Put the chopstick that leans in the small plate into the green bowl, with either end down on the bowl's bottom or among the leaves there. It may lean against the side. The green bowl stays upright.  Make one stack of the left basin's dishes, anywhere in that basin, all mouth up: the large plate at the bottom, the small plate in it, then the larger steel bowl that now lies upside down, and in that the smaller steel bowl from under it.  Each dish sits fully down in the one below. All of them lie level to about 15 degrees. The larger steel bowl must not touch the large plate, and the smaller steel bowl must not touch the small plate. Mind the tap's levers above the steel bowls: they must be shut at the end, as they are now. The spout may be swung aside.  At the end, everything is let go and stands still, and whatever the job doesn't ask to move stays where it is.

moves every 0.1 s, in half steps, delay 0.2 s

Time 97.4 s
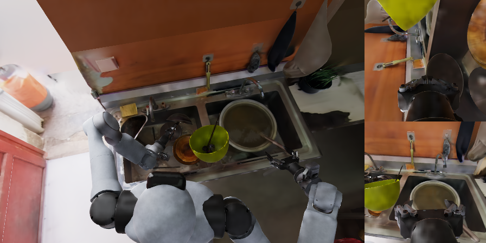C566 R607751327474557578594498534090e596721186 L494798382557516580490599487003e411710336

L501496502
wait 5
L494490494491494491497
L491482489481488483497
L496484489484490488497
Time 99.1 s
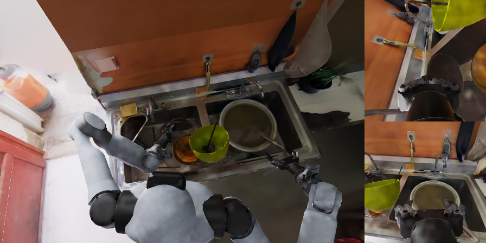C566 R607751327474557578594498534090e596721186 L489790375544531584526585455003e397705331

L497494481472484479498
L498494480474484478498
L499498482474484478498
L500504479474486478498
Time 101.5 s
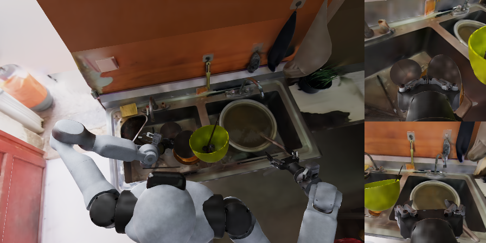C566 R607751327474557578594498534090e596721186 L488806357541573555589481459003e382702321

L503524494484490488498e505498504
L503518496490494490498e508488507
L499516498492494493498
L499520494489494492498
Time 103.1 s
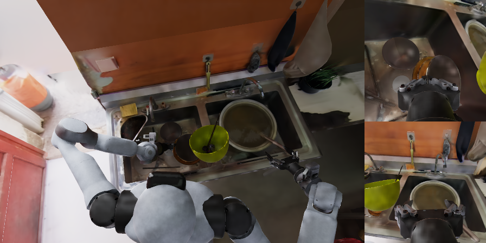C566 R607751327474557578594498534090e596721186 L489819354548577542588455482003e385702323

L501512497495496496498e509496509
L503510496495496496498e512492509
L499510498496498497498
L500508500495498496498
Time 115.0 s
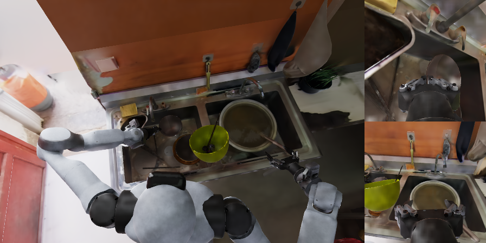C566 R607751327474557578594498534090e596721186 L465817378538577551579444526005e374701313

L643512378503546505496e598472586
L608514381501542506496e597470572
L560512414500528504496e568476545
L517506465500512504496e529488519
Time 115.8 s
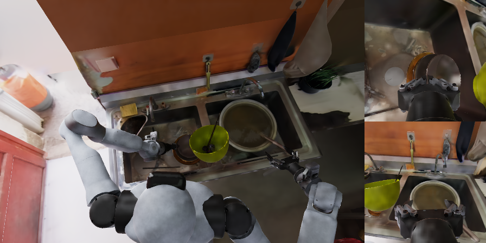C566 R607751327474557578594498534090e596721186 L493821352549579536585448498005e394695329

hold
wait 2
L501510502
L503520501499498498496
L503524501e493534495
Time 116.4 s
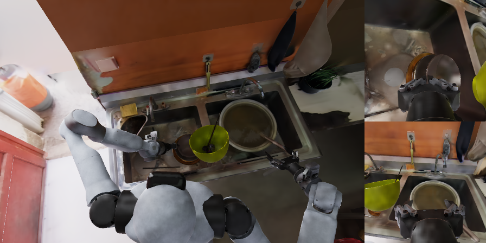C566 R607751327474557578594498534090e596721186 L494821352550579537585448497005e394696329

L502522499498498501496e490534494
L498522501498496501496
L500520500
L500518500497498499496
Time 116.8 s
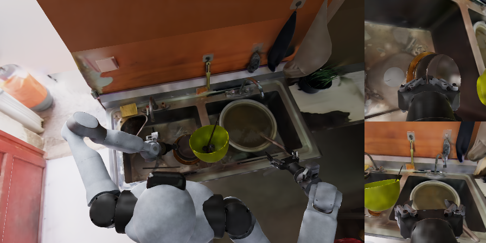C566 R607751327474557578594498534090e596721186 L494825352549579537585448498005e394700329

L503510501
L500510500
L499512498
L499514498
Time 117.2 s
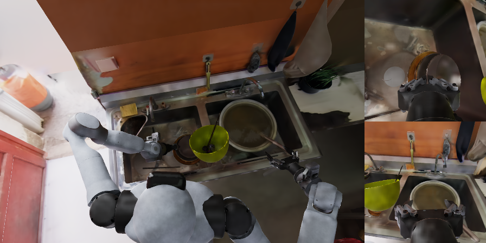C566 R607751327474557578594498534090e596721186 L495827353549579537585447500005e394703329

L499514498e496516497
L499514498e496516497
L497514499
L496512500
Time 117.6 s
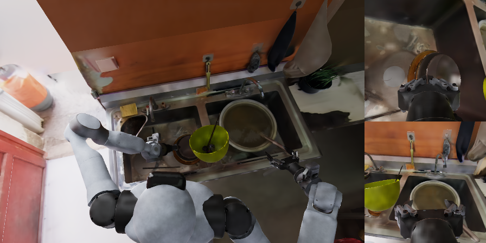C566 R607751327474557578594498534090e596721186 L495829352549579536585447500005e395705329

L499512498
L499512498
L499512498
L498512501
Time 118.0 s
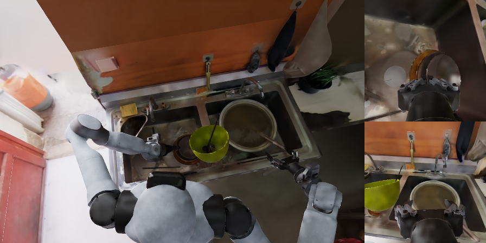C566 R607751327474557578594498534090e596721186 L495831353549579536585447500005e395706329

L499514498
L499512498
L498508496
L496504497
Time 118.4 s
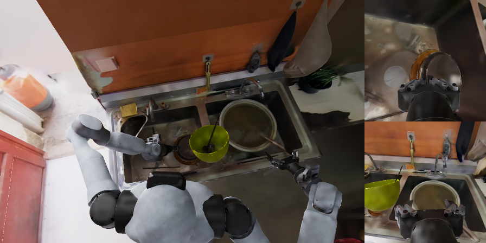C566 R607751327474557578594498534090e596721186 L495833353549579537585447500005e395707329

L496504497
L496504497
L496504497
L496504497
L497504499
L497504499
L497504499
L497502499
L497502499
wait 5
L496500497500500500514
L495498496500500500508
L494484494500500500505
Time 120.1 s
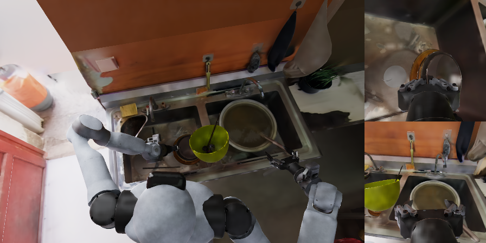C566 R607751327474557578594498534090e596721186 L495833353549579536585447500006e395707329

L496472493
L493468495
L492468493
L492468493
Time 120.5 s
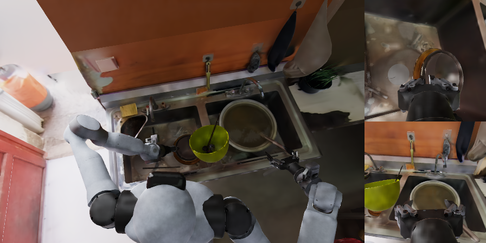C566 R607751327474557578594498534090e596721186 L492831351548580536585448501012e393706328

L493466492
L498474496
L504484500
L508490502
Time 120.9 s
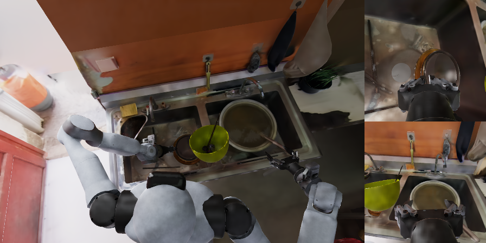C566 R607751327474557578594498534090e596721186 L489827349548580536585448501012e390702326

L508490502
L509490504
L507492505
L505494504
L504496503
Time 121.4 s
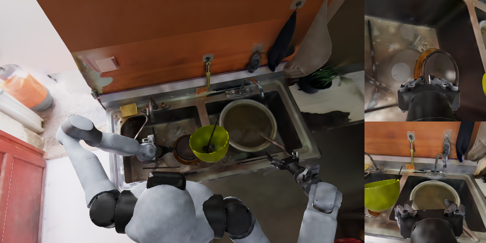C566 R607751327474557578594498534090e596721186 L489826349549580536585448500012e389701326

hold
hold
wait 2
L499488498500500500540
L497476499500500500540
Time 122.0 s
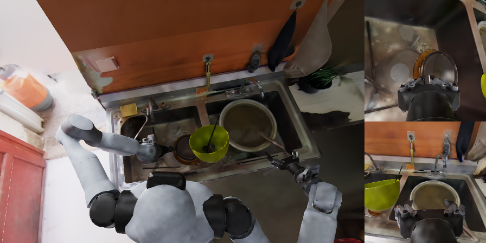C566 R607751327474557578594498534090e596721186 L490825349549579536585447500012e389700326

L495472498500500500540
L495472498500500500540
L494472497498500501535
L494472497498498501522
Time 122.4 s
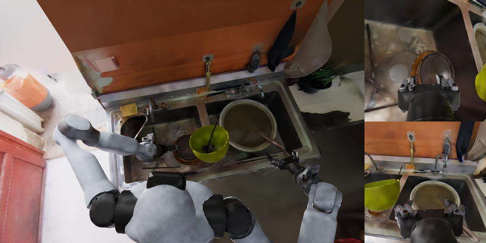C566 R607751327474557578594498534090e596721186 L489820349550579537585447499067e387698325

L495480498500498500508e480500484
L496480497e476504481
L495478496
L495472496
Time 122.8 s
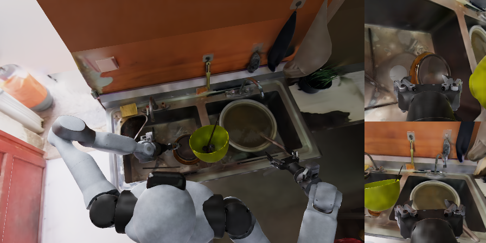C566 R607751327474557578594498534090e596721186 L488815349549579537585447500089e384695322

L495472498
L495472498
L495472498
L496480500e480502481
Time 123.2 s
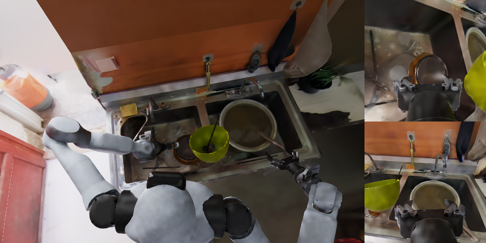C566 R607751327474557578594498534090e596721186 L488810349549579537585447500089e381693320

L497492499e486510487
hold
L499502494
L498504496
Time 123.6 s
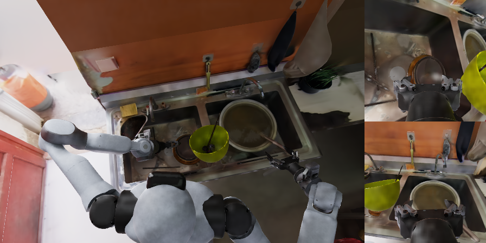C566 R607751327474557578594498534090e596721186 L487806349549579537585447500089e378693317

hold
hold
hold
hold
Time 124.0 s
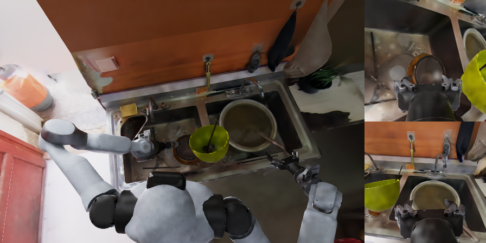C566 R607751327474557578594498534090e596721186 L487806348549579537585447500089e378693317

hold
hold
hold
hold
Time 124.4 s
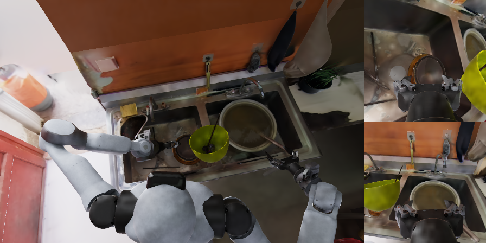C566 R607751327474557578594498534090e596721186 L487806349549579537585447500089e378693317

hold
hold
hold
hold
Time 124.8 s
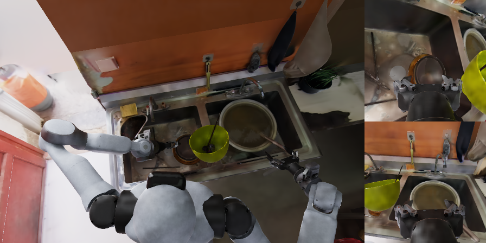C566 R607751327474557578594498534090e596721186 L487807349549579537585447500089e378693317

hold
hold
hold
hold
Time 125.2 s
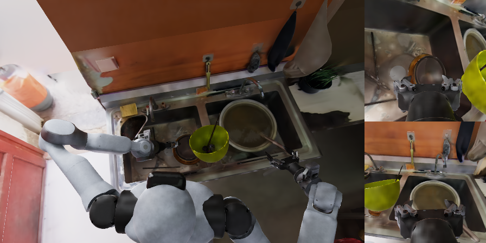C566 R607751327474557578594498534090e596721186 L487807349549579537585447500089e378693317

done
